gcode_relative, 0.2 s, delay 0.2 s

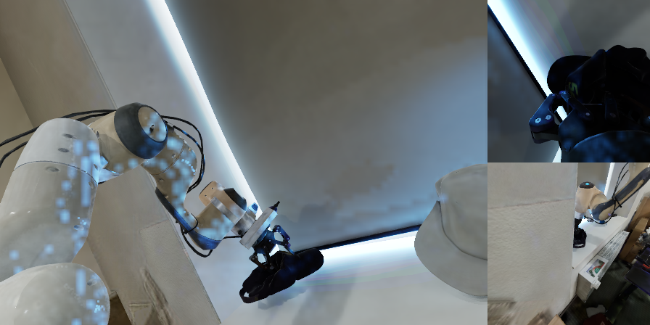R 630 361 93, 36 -11 -93, -86 34 -37, 65. Camera 40 -475 401, 59 80 3, 73 -52 -44

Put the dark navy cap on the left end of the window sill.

G91 G1 X-0.3 Y2.9 Z-9.6 A-0.2 B0.1 C0.0 S25.2
